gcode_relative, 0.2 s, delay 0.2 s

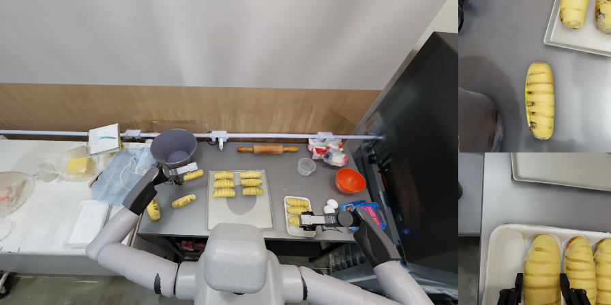R 281 -328 46, 24 42 -87, 96 0 27, 43. L 507 329 73, 51 -7 -86, -82 -35 -45, 64. Camera -60 29 1018, 62 2 -78, 3 -100 0

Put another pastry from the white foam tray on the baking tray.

T1 G91 G1 X21.4 Y45.3 Z2.2 A0.2 B0.2 C0.6 S37.8
T2 G91 G1 X-0.5 Y-0.3 Z-1.0 A-0.1 B0.1 C-0.1 S64.4
